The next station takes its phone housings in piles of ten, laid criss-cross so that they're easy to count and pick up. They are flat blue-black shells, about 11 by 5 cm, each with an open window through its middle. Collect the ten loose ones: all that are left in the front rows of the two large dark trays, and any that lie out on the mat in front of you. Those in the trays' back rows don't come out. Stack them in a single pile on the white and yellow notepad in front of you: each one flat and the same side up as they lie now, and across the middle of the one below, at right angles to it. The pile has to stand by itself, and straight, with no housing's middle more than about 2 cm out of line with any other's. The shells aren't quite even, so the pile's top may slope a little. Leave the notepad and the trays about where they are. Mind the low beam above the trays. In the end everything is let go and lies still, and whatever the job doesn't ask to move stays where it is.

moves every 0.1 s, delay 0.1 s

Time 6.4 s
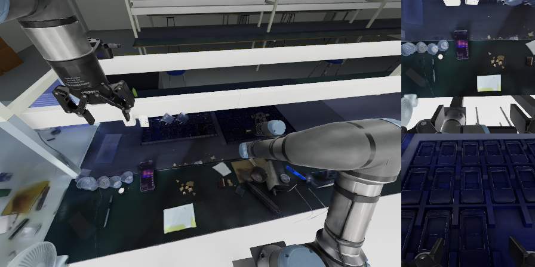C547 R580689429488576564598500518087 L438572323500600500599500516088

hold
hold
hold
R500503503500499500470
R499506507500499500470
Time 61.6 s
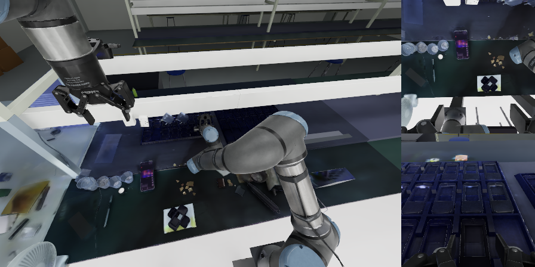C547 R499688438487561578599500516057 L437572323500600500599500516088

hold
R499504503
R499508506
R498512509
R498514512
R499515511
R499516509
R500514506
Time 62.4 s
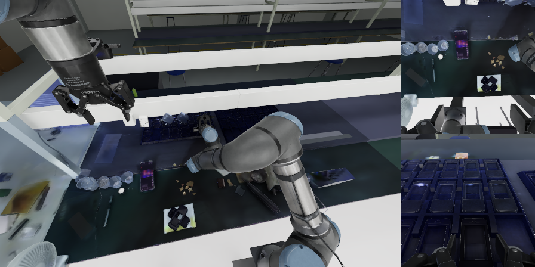C547 R498692441487561578599500517057 L437572323500600500599500516088

R500512504
R500509502
R500506501
R500504501500501500462
R500503501500501500462
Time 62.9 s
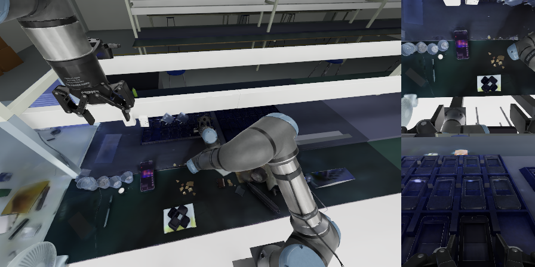C547 R498696441487561578599500517057 L437572323500600500599500516088

R500501501501501500462
hold
R500497500500500500473
R500495500500500500474
R500490500500500500474
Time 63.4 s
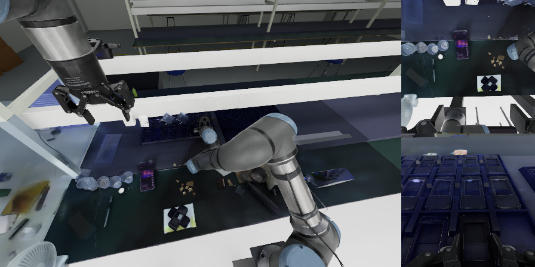C547 R498696442487560579599500516045 L437572323500600500599500516088

R499484500
R500480497
R500478494
R501478491
R501478489
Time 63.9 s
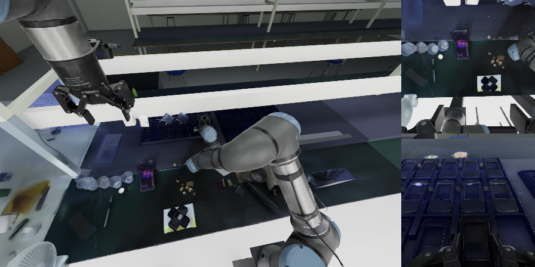C547 R498692441487561579599500516045 L437572323500600500599500516088

R501483491
R501488494
R501492496
R500495498
R500496499
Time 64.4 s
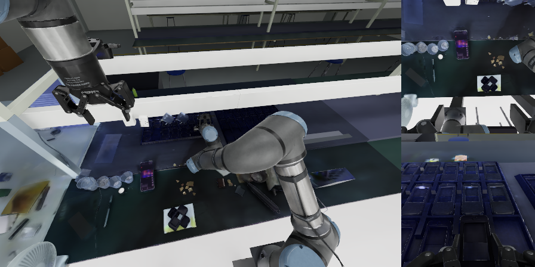C547 R499688439487560579599500516045 L437572323500600500599500516088

hold
hold
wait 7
R500502500
hold
R495502495
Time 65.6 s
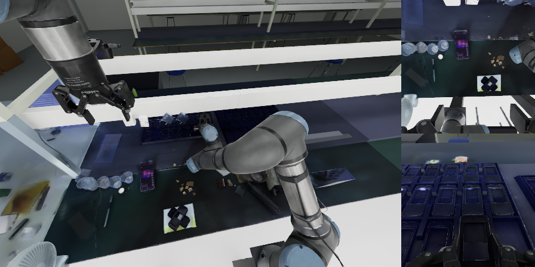C547 R499687439487560579599500516045 L437572323500600500599500516088

R480503479500497500490
R458504455500493500490
R435507424500488500490
R415506392500483500490
R430504407500485500490
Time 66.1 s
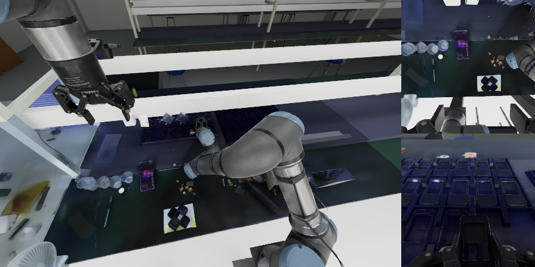C547 R487690426482561577597500523045 L437572323500600500599500516088

R424504384500482500490
R447502412500486500490
R441503384500483501490
R441503357500478501490
R453502379500482501490
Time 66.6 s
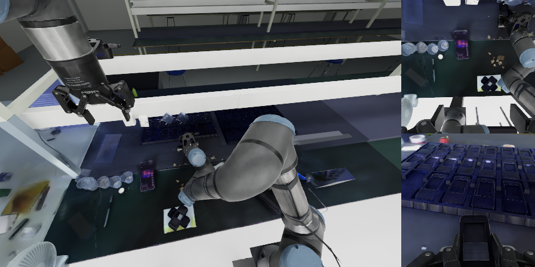C547 R467692394469561573592500539045 L437572323500600500599500516088

R458500357500478500490
R473499394500484500490
R480498374500480500490
R489496359500477500490
R495496385500481501490
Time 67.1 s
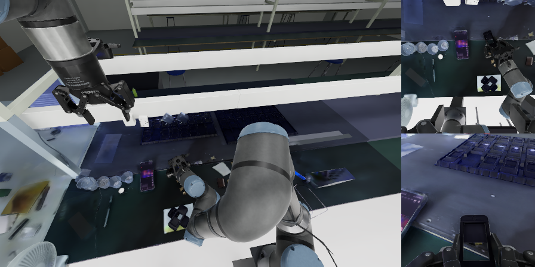C547 R457692354455561565582500558045 L437572323500600500599500516088

R505494376500478501490
R516492378500477501490
R525489378500475501490
R531488386501475501490
R534487403501477501490
